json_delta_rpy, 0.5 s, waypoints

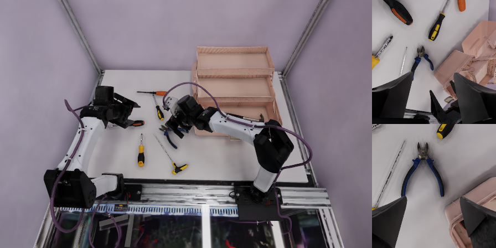R 291 41 132, 43 55 -72, 86 -50 13, 87. L 300 246 200, 62 -14 -77, 68 -40 61, 70. Camera -205 -8 944, 52 2 -85, 3 -100 -1

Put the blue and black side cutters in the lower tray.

{"right": {"position": {"x": 3.2, "y": 31.9, "z": -43.4}, "rotation": {"roll": 5.2, "pitch": -1.1, "yaw": -1.6}}, "left": {"position": {"x": 0.1, "y": 0.0, "z": 0.1}, "grip": 0.77}}
